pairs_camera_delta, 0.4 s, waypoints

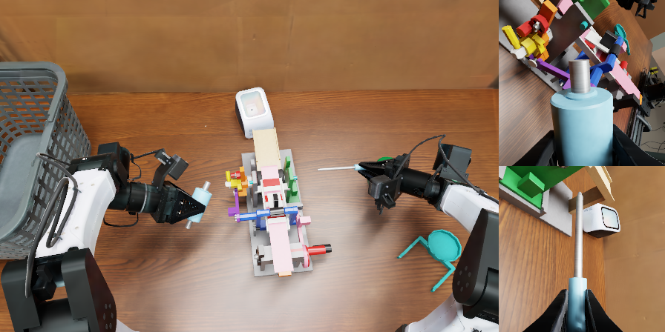R 279 6 838, -75 -28 60, -4 -88 -46, 13. L -115 84 738, 84 19 51, 48 20 -86, 38. Camera 866, -1 -48 -88

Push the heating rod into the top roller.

R: position x=-3 y=-10 z=-16 rotation rx=+3.1 ry=-0.6 rz=-1.7 grip=-13 | L: position x=+0 y=+0 z=+0 rotation rx=+0.0 ry=+0.1 rz=+0.0 grip=-10
